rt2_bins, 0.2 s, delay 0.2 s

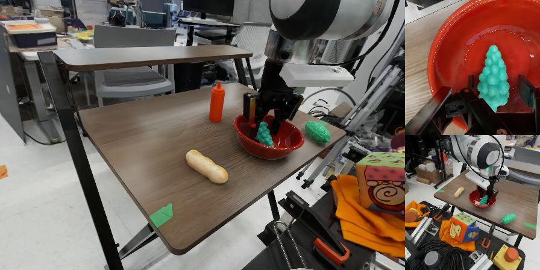R 515 5 35, -2 0 -100, 30 95 -1, 56. Camera 260 426 291, 63 -57 -53, -60 -79 13

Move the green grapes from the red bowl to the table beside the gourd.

0 128 128 126 129 128 129 92
